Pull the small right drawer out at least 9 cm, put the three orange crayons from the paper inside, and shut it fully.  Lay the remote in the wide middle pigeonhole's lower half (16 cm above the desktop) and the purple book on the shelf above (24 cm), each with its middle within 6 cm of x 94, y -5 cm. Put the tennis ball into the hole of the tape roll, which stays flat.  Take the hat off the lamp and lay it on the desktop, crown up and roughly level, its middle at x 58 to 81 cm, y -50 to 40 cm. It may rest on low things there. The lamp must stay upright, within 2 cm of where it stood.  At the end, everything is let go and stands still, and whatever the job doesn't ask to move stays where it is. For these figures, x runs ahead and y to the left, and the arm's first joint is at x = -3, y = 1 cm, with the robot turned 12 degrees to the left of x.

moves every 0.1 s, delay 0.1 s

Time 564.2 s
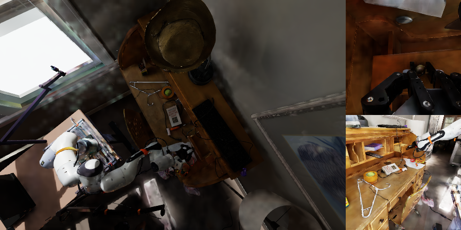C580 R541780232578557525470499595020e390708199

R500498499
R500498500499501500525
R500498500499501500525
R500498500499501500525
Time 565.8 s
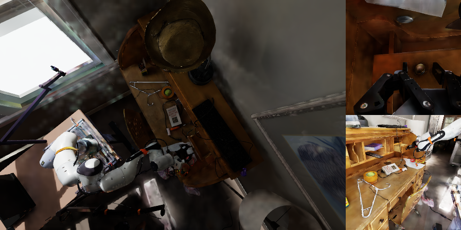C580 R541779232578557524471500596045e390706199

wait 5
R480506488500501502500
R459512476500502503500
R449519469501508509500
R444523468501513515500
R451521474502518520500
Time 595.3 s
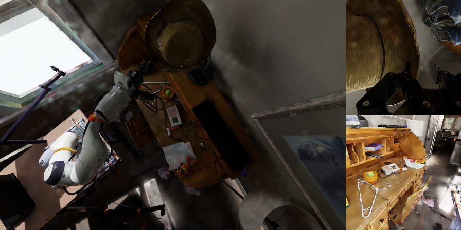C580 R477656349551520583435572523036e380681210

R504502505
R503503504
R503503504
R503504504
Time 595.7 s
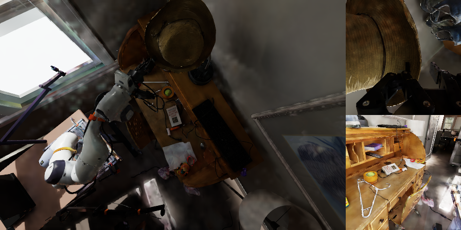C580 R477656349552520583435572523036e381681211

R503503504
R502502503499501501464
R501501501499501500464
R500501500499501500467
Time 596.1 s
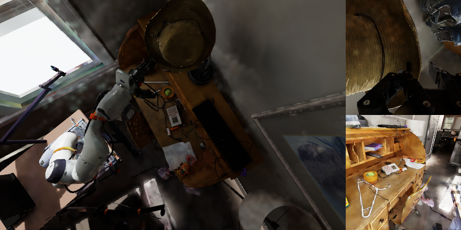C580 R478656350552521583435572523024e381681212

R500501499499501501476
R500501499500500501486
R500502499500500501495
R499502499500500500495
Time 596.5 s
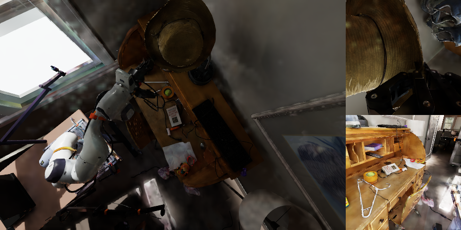C580 R478656350552521583435572523005e381681212

R499502499500500500495
R499502499
R499502499
R499502499
R499502499
R499502499
R499502499
R499502499
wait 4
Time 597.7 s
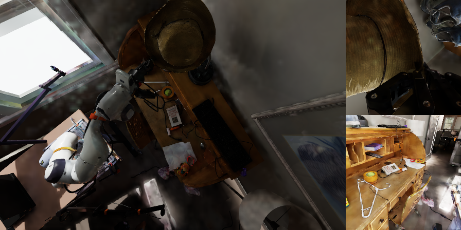C580 R478656350552521583435572523005e380681211

hold
R502488485
R504476470
R506464456
R506456448
R499452445499497500495
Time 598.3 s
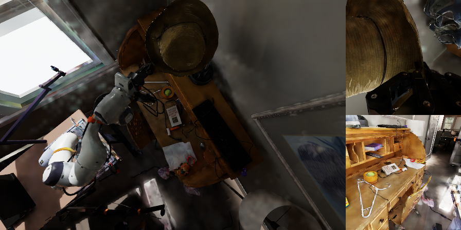C580 R480650340555522581435572525005e378681207

R493452444499496500495
R469463448496497500496
R448475451493499500496
R427488456490500500496
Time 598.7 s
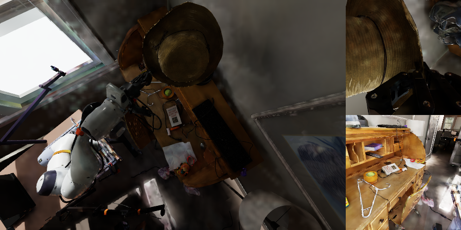C580 R474640322557526578435573523005e369679195

R414497458488501501496e445496447
R410502459488503502496e442500449
R409503458488504502496
R411512464487505501495
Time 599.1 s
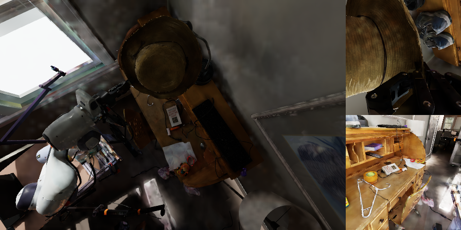C580 R452643313559538571433573516005e355676185

R414520468485505500496
R426536484483506500496
R437548498483507499496
R450556511483507499496e483497497
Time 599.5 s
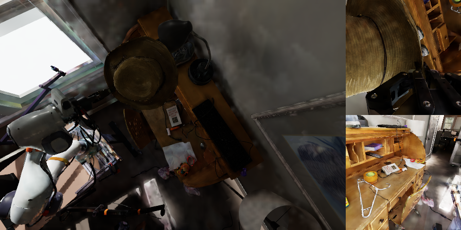C580 R429660310563554556431572507005e340674179

R460558519482507499496e493491507
R466556525483507499496
R468553528483507498496
R469550530483508498495
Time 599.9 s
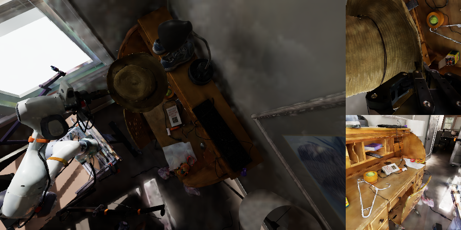C580 R420684316564565540429571499005e337670182

R470549532482508497496e510473540
R472548534483507497495e515474547
R472547538484506497496
R475548540486505498496
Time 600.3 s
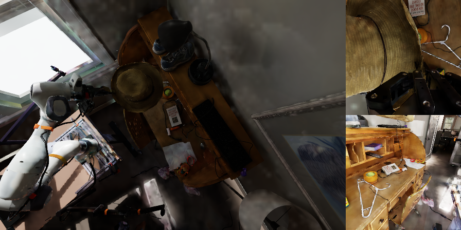C580 R411709324566572520428569492005e338661196

R478550540488504498496
R481551541491503498496e509480565
R481553544493502498496e507484567
R482554548497499497495
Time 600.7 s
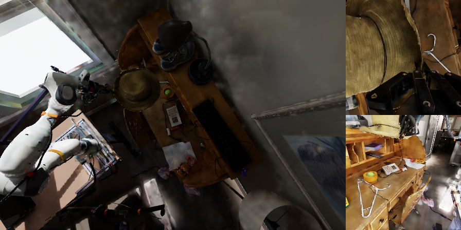C580 R404736332566575503426566488005e338654217

R484554551500497497495
R485556553501496497496
R485558554502496497496
R485560555502496497495
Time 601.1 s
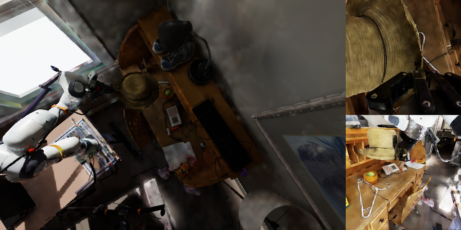C580 R401757339566575501426566487005e335652236

R483562557502496497496
R483565555502496497496
R483567555502496497496
R483570551502496496496e441547599
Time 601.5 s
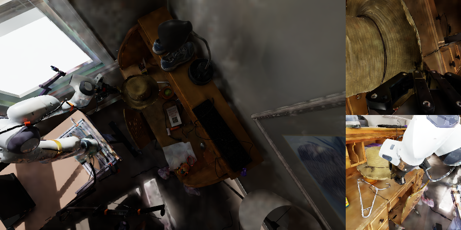C580 R398781345566575501426566487005e324656262

R482573548503495497495e444557593
R484559546503495496496
R485545545503494496495
R486521544503494497496
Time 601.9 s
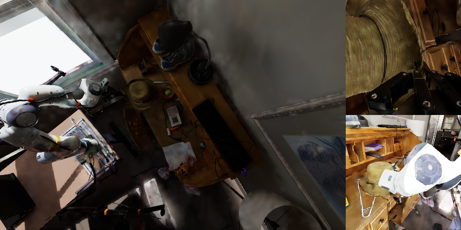C580 R396805346567574499427567488005e313668284

R484503543504494499496
R482492542504494500495
R480486540504494501495
R479486538504494502496
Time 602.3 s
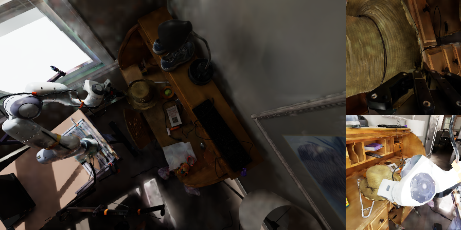C580 R398809348569572499428569487005e309675291

R479486537504494502496
R480488530503495502495
R485490519501496501495
R492494507
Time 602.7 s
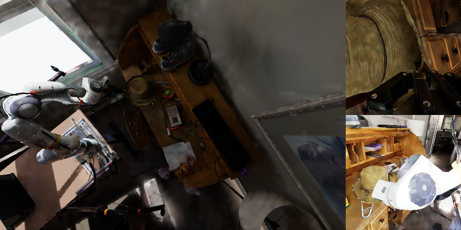C580 R393807357568573505428568487005e308675291

R499496499
R502498495
R503499494
R502500494
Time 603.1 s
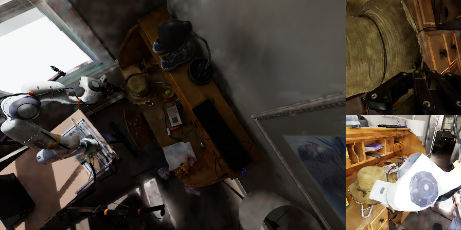C580 R392806358568573506428568486005e308674290

R501501495
R500501497
hold
hold
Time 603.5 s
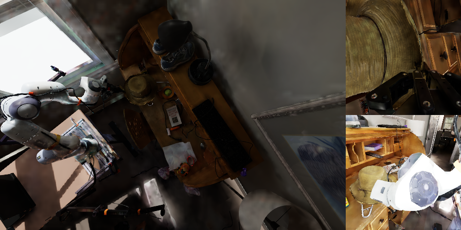C580 R392806357568573505428568486005e308674290

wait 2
R502512506502502501496
R504521510503503501496
R507527514504503500495
R509526516504502499496
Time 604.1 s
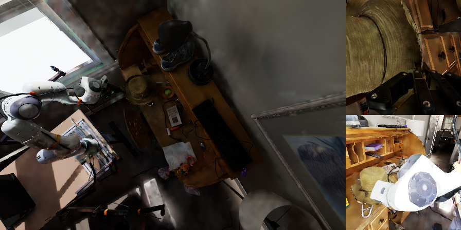C580 R392808357567574503427567488005e309675291

R508527517504502499496
R506527516504501499495
R505525515504501499496
R505522514505500499495
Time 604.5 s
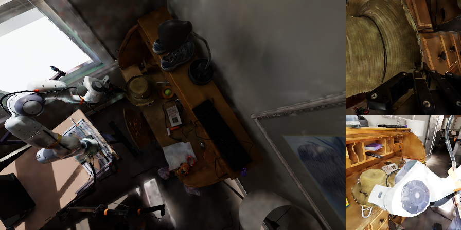C580 R393814358568574502427567490005e309679295

R504519513505500500496
R504518512504500500496
R504518511504500500496
R503518510504500500496
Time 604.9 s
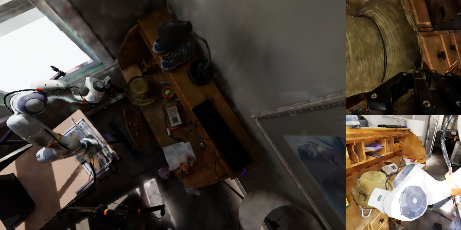C580 R394817359568574503427568490005e308683298

R502517510504500500496
R502515509503500500496
R502512509503500500495
R502510509503500500495
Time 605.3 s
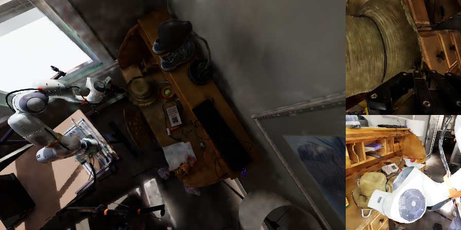C580 R394819359568574503427568491005e308684299

R502509509503500500496
R502508509503500499514
R502508507503500499513
R502506505502499499512
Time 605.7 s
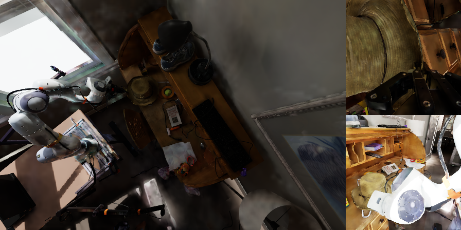C580 R394820361568573504427568492015e308686300

R502504503
R502500501
R502497500
R501495499
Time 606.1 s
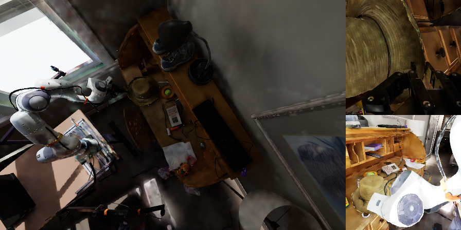C580 R394822362568573505427568493018e307688301

R500496499
R499497499
R498498498
R498499498
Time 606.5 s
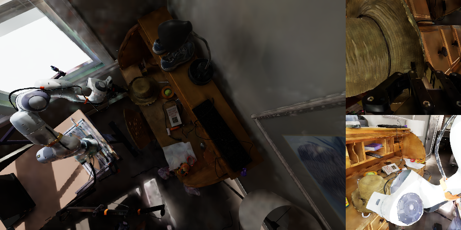C580 R395821362568573506428569492018e307688301

R498499497
R499500497
R499500497
R499499497
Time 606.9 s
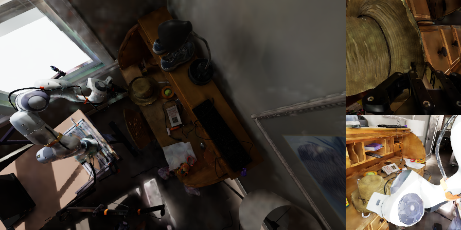C580 R395821362568573506428569492018e307688301

R499499498
hold
hold
hold
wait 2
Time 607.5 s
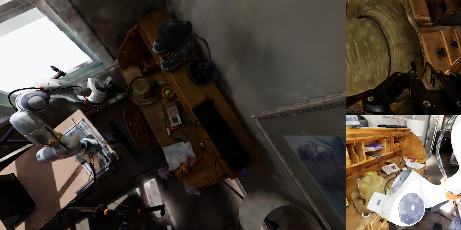C580 R395821362568573505428569492018e307688301

hold
hold
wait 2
R491490500500500500507
R482481499500500500507
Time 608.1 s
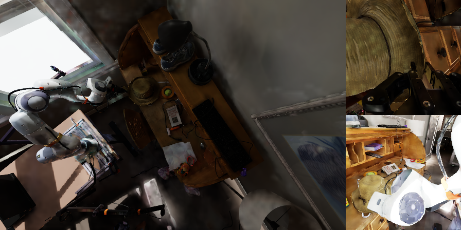C580 R394821362568573506427568492019e306686300

R474466497500500500521
R470455493499501500515
R469440487498501500540
R470430482498501500533
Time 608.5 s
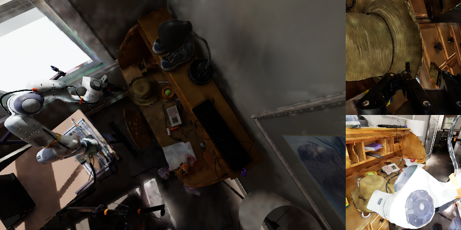C580 R386811363568573507428569494040e305678293

R475436481497500501540
R480446480497500502538
R487467483497500502529
R494483487497500501520
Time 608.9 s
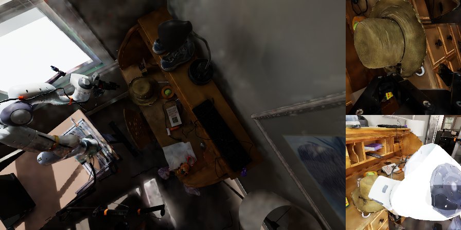C580 R379793359568573507427568495078e307665279

R499493491496499500511
R501497494496499499500
R503498497496499499500
R503497498497499498500
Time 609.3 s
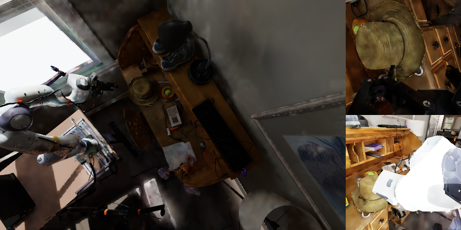C580 R379792357567574507426567494085e309662276

R502497499
R501497501
R501498501
R501498502
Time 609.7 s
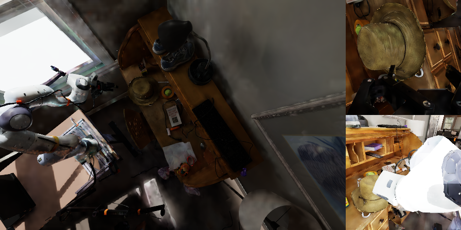C580 R379792357568573506427568492085e309662276

R501498502
R501499502
hold
hold
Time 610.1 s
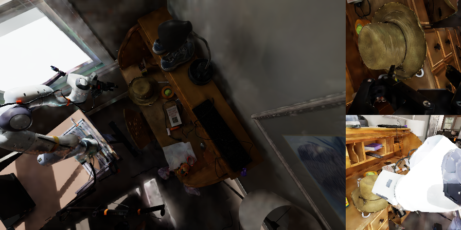C580 R380792357568573506427568492085e309662275

hold
hold
hold
hold
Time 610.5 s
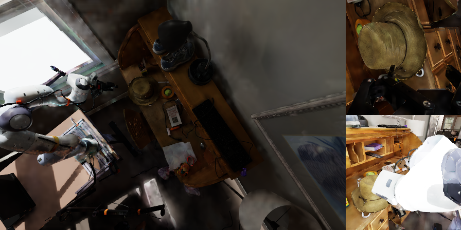C580 R380792357568573506427568492085e309662275

hold
hold
hold
hold
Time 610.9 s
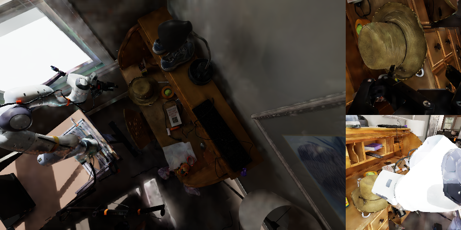C580 R380792357568573506427568492085e309662275

hold
hold
hold
hold
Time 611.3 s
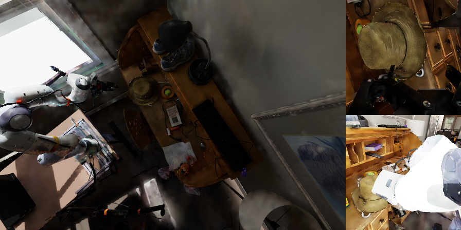C580 R379792357568573506427568492085e309662275

done
